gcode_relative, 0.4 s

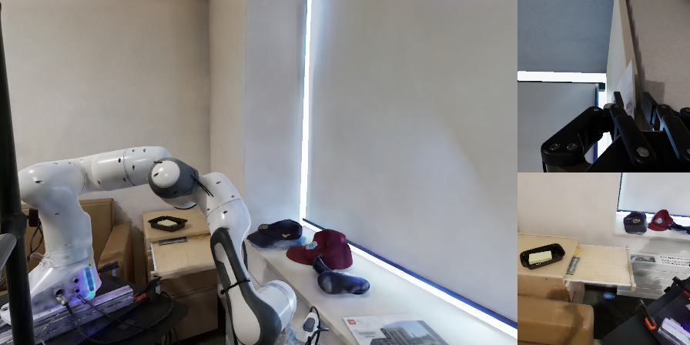R 117 -863 49, -3 -100 -3, -3 3 -100, 26. Camera -377 -814 531, 88 45 -13, 46 -89 1

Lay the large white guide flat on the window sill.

G91 G1 X-23.3 Y16.5 Z-4.0 A-0.2 B0.3 C-0.1 S0.1
